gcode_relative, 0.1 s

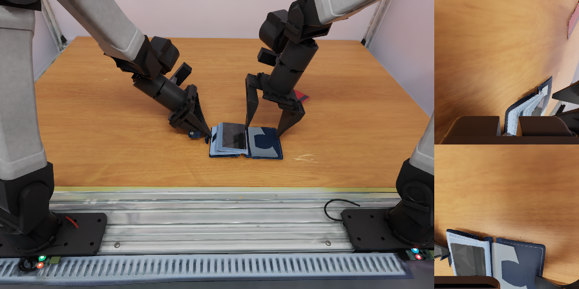R 232 -95 36, -1 29 -96, -5 -95 -29, 74. L 242 32 12, -8 -76 -65, 3 -65 76, 0. Camera -196 31 425, 70 -3 -71, -3 -100 2

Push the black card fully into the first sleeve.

T1 G91 G1 X0.0 Y-0.6 Z-0.4 A-0.3 B0.1 C0.0 S74.0
T2 G91 G1 X0.0 Y0.2 Z0.4 A0.0 B0.0 C0.0 S0.3
